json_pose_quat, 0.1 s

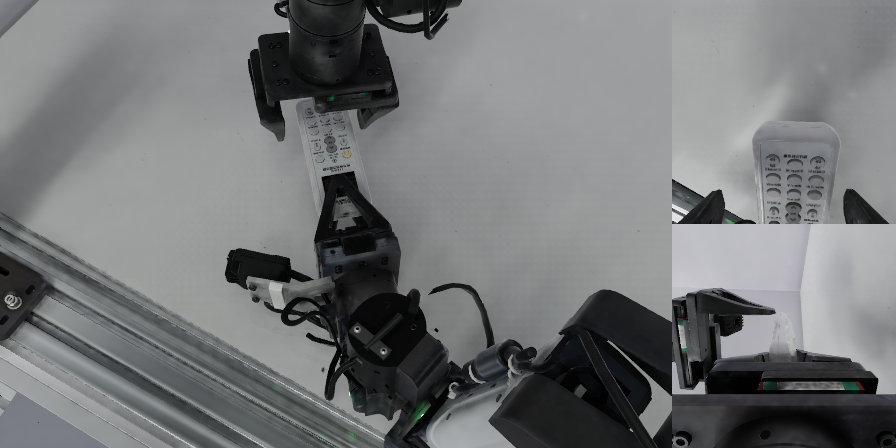R 213 84 95, 76 64 -2, 0 -3 -100, 22. L 261 132 120, -1 5 -100, 63 -77 -4, 71. Camera -101 -81 703, 42 23 -88, 49 -87 1
{"right": {"position": [0.213, 0.084, 0.095], "rotation": [0.630, -0.652, 0.293, -0.303], "gripper": 0.022}, "left": {"position": [0.261, 0.132, 0.120], "rotation": [0.024, -0.942, -0.336, -0.002], "gripper": 0.071}}

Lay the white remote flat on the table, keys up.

{"right": {"rotation": [0.631, -0.651, 0.295, -0.302], "gripper": 0.000}, "left": {"position": [0.261, 0.126, 0.111], "rotation": [0.007, -0.940, -0.340, 0.006], "gripper": 0.072}}
